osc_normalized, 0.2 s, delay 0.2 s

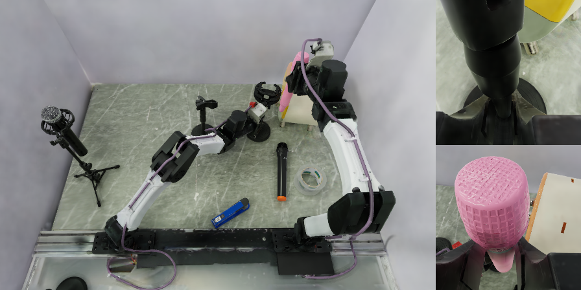R 440 -259 353, 95 18 -26, 16 -98 -9, 34. L 474 -204 56, 59 -78 -21, -80 -61 0, 16. Camera -183 7 961, 52 -2 -86, -1 -100 2

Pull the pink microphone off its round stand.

[-0.158, 0.071, -0.307, -0.037, 0.462, -0.062, 1.00, -0.053, 0.176, -0.028, 0.000, 0.002, 0.044, 1.00]
